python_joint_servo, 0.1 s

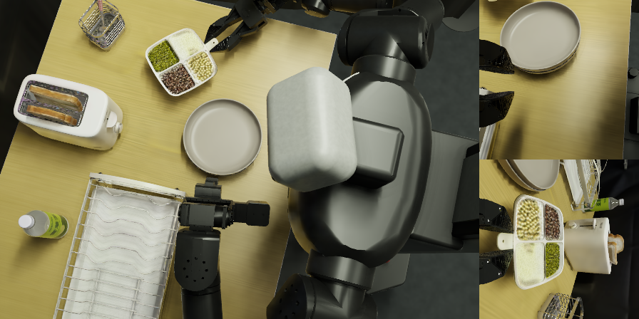R joints 23 -41 -6 -82 -28 -17 52, 374 -339 74, 64 67 -37, 72 -69 0, 22. L joints -31 52 -57 -137 -40 -9 -83, 258 55 157, 5 -28 -96, -15 95 -28, 23. Camera 157 181 1353, 5 -18 -98, -97 -25 0
right.servo_j([0.395, -0.713, -0.105, -1.429, -0.486, -0.298, 0.900])
right.gripper.move(0.022)
left.servo_j([-0.544, 0.915, -1.001, -2.389, -0.690, -0.152, -1.449])
left.gripper.move(0.023)

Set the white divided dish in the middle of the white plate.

right.servo_j([0.447, -0.724, -0.123, -1.495, -0.492, -0.279, 0.879])
right.gripper.move(0.000)
left.gripper.move(0.024)
